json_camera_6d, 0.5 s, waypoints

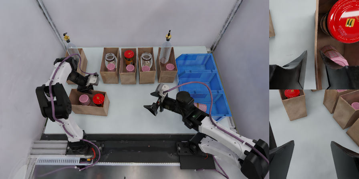R 76 55 830, -86 -30 42, 47 -78 41, 77. L -258 6 964, 60 46 65, -12 86 -49, 25. Camera 951, -2 -51 -86
{"right": {"position": [0.076, 0.055, 0.830], "rotation": [-0.209, -0.549, -0.809, 0.475, -0.780, 0.407], "gripper": 0.077}, "left": {"position": [-0.258, 0.006, 0.964], "rotation": [0.787, -0.218, -0.577, -0.123, 0.861, -0.493], "gripper": 0.025}}

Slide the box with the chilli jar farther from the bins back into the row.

{"right": {"position": [0.241, 0.068, 0.861], "rotation": [-0.601, -0.424, -0.677, 0.259, -0.905, 0.337], "gripper": 0.071}, "left": {"position": [-0.258, 0.013, 0.964], "rotation": [0.791, -0.219, -0.571, -0.123, 0.857, -0.500], "gripper": 0.008}}
